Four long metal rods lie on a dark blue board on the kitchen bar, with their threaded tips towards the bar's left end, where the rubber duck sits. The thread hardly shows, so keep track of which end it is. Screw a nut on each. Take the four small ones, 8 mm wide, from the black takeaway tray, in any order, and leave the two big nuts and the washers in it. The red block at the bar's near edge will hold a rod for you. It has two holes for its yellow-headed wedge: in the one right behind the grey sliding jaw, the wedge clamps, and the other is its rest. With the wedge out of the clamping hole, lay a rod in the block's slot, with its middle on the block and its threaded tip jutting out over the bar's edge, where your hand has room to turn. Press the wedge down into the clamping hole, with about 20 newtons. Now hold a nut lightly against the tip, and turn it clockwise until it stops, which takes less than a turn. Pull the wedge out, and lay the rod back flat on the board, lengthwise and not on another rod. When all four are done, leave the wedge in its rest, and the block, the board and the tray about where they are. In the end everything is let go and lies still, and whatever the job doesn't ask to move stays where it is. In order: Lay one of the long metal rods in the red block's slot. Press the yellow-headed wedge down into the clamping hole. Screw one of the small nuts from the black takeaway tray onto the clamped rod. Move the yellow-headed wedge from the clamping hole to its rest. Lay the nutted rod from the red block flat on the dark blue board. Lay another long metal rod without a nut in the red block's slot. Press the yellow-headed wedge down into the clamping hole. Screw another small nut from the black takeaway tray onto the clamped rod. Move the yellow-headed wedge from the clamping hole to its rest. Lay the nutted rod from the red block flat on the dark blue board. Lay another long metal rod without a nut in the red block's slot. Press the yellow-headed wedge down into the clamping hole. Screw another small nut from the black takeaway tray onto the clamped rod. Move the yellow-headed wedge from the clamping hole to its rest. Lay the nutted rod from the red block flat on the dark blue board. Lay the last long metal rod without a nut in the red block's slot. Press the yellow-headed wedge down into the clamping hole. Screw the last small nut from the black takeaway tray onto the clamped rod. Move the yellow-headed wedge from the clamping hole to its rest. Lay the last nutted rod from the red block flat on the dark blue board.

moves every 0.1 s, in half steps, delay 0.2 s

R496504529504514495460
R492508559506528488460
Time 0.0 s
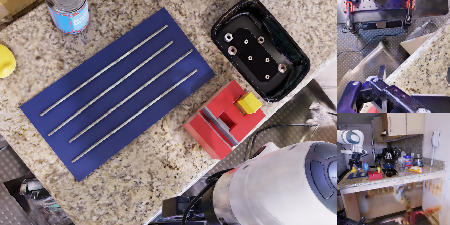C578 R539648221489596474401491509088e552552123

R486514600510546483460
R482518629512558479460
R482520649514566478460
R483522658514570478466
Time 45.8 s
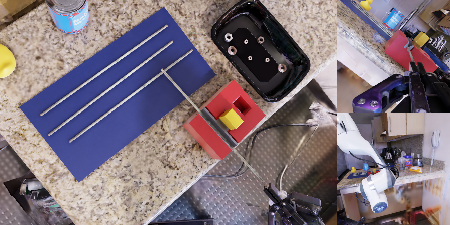C578 R583663231432500574559440554006e576558161

R501498504434498573494
R501498504423498582494
R501498504434498570494
R500500507425498581494
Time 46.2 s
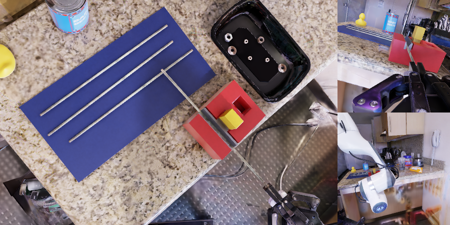C578 R583663231433500574573481566006e576558161

R500500507418498589494
R500500507432498574494
R500500507423496582494
R502500506418496589494
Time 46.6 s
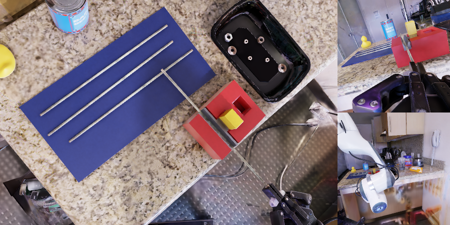C578 R583663231433500574569537562006e576558161

R502500506432496574494
R502502506423496582494
R502502506418496589494
R502500506432496574494
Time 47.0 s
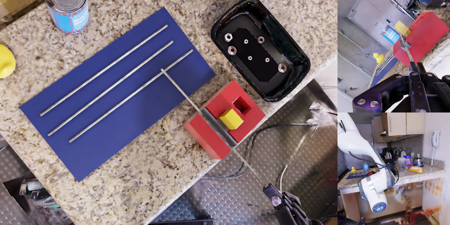C578 R583663232433500575544581539006e576558161

R502500506424496584494
R501500504419494590494
R501500504433494576494
R502500503426494583494
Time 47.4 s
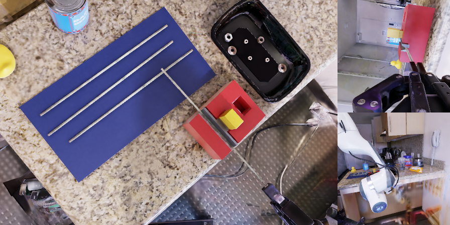C578 R583664232433501575504600503006e576558161

R502500503415496595494
R502500503402496612494
R501500502427496584494
R501500502454496553494
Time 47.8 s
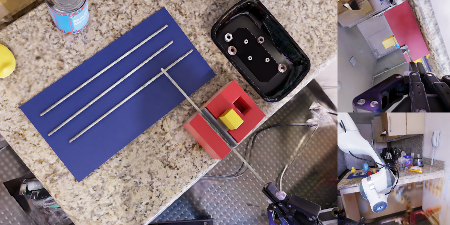C578 R583664232433501575461585464006e576558161

R506500498481496528494
R512500492493496515494
R512500492498496508494
R512500492501496504494
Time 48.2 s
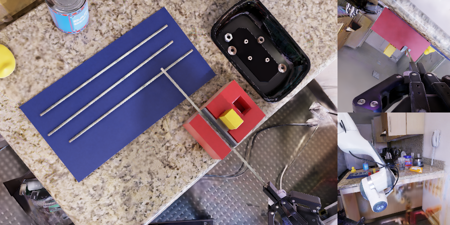C578 R583664232433502574441560446006e575558161

R512500492
R512500492
R512500492
R512500492
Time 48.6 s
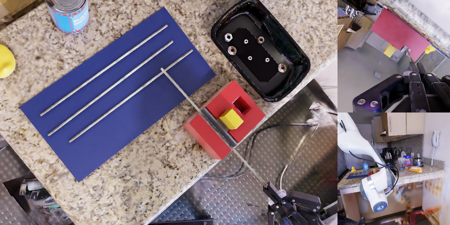C578 R583664232433502574440558445006e576558161

R512500492
R512500492
R512500492
R510500493
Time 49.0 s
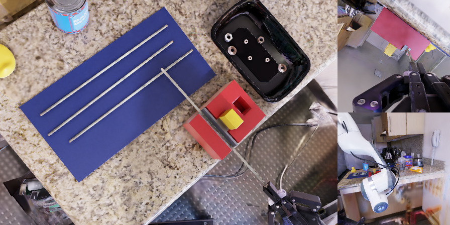C578 R583664232432500573440557444006e576559163

R510500493
R510500493
R510500493
R510500493
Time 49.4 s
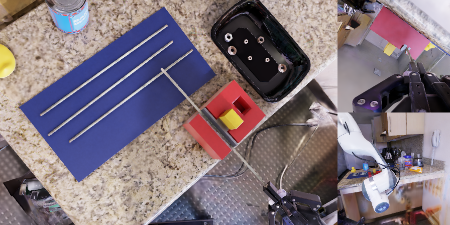C578 R583664232431500573440557444006e577559164

R510500493501502497524
R510500493501502497524
R510500493501502497523
R510502500501502497515
R505502507501502497507
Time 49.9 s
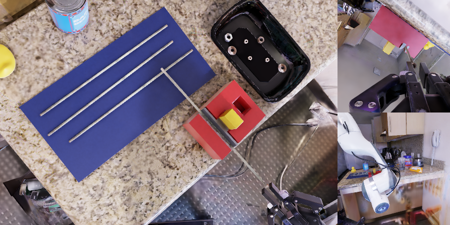C578 R583664230431500572441557443019e577559164

R500502507
R500502507
R500502507
R500502507
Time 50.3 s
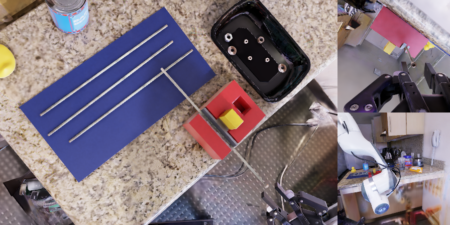C578 R584664230431500573440558444030e577559163

R500502507
R502502506
R502502503
R518498487504502495526
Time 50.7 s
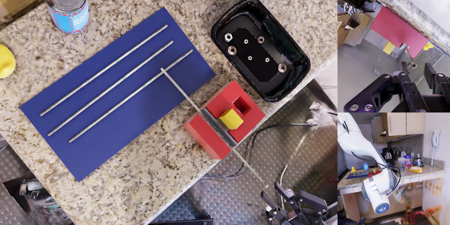C578 R584664230431500572441558444030e577559163

R533494470508502490526
R529482472532498451524
R517470476555494414515
R503456486570488386506
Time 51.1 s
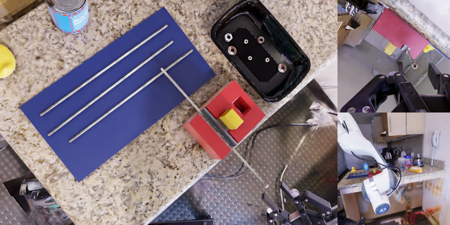C578 R586664229432501573443563446045e577559162

R492442491578482373500
R482434491583474370500
R476434490584470369500
R473438489584462372500
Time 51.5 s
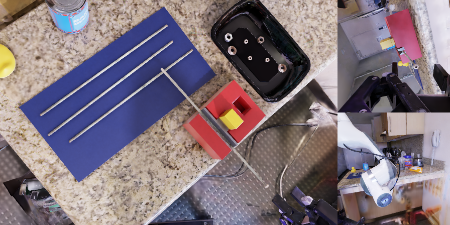C578 R591661229433516572492596472056e571555150

R470444489582458373500
R472448491580450374500
R472452491579444375500
R472456491576438377500
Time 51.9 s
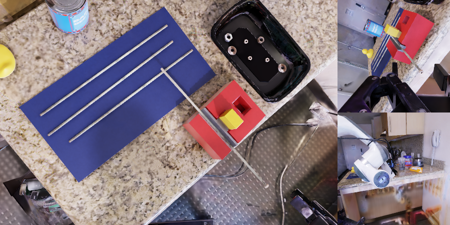C578 R591652229436531570557580517056e560552131

R474458491574434378500
R472464495569426379500
R470468499566422381500
R460482516557414383500
